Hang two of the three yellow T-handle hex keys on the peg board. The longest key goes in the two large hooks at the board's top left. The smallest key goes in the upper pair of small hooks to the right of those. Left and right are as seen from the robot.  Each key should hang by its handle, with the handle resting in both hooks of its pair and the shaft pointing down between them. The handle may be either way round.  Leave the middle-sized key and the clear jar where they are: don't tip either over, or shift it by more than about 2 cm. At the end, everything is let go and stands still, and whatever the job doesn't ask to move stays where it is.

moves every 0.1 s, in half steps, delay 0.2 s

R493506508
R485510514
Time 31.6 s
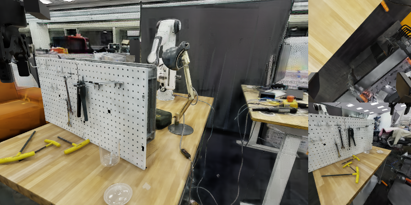C519 R422522345501600499532498405085

R465526532500506500500
R450538546500510500500
R432556563499522502500
R423562569499532502500
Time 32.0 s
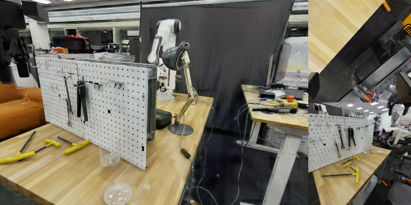C519 R418525349501600499530499404085

R418568571499544502500
R421566570500550500500
R421568568499554502500
R424570567499554502500
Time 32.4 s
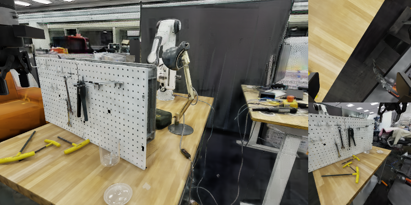C519 R405535362501600499508499400085

R425572565499552502500
R425574565497552501500
R425576563497552501500
R426578561499554502500
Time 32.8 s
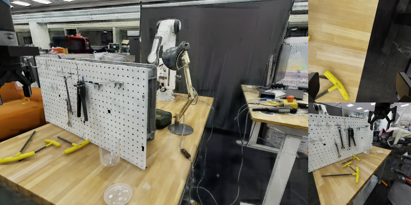C519 R394545373501600500478500402085

R430578560500554500500
R431582559500554500500
R433586557498552499500
R434588555500552500500
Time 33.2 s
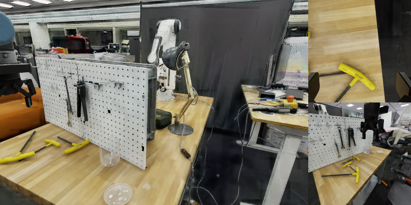C519 R379560387500600500443500418085

R439590555500552500500
R440592551500552500500
R445600549500548500500
R446606547500542500500
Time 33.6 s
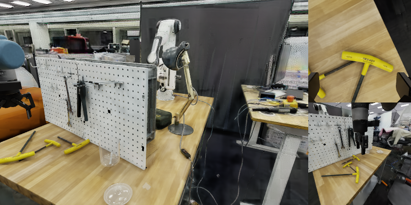C519 R368576397500600500419500441085

R457602538500528500500
R464592530497518501500
R478566516497508501500
R484548509
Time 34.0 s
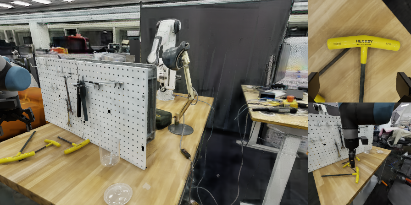C519 R359593406500600501408500462085

R493522502
R496512499
R497504497
R497504497
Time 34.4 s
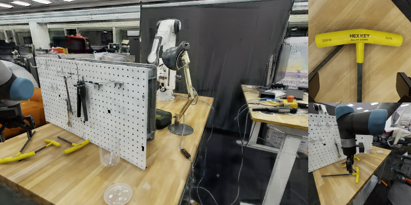C519 R357601408500600500407500464085

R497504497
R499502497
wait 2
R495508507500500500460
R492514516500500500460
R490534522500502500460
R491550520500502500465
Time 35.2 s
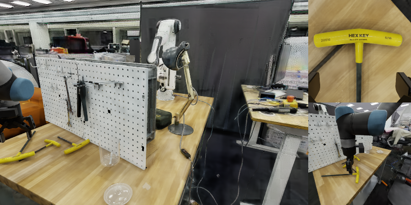C519 R356602408500600500407500464077

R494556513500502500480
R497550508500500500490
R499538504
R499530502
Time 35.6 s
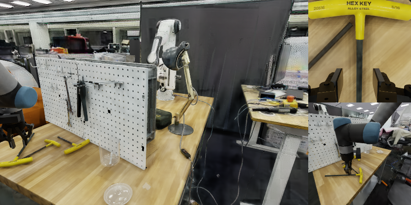C519 R354610411500600500406500465034

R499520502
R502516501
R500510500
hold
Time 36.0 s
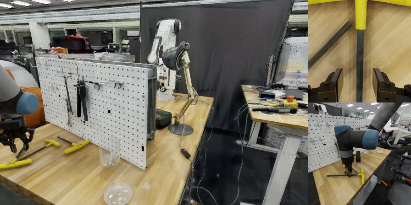C519 R354615412500600500406500465034

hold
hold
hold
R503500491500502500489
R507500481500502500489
